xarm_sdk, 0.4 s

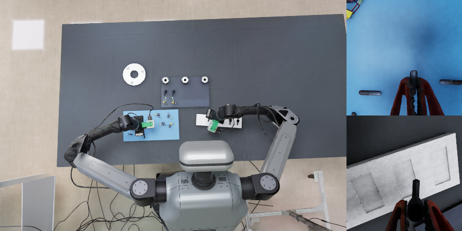R 339 -108 59, 0 28 -96, 36 89 26, 13. L 303 277 48, -1 -27 -96, -100 -5 2, 5. Camera 170 116 1482, 13 -1 -99, -4 -100 0
right.set_servo_cartesian([339.5, -108.2, 59.2, 164.7, -5.7, 159.5])
right.set_gripper_position(135)
left.set_servo_cartesian([302.8, 276.6, 47.8, 178.7, -15.9, -86.8])
left.set_gripper_position(48)

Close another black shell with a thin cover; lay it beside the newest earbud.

right.set_servo_cartesian([347.3, -92.2, 66.6, 157.3, -12.0, 152.2])
right.set_gripper_position(0)
left.set_servo_cartesian([315.8, 258.6, 59.5, 178.5, -24.7, -86.4])
left.set_gripper_position(0)
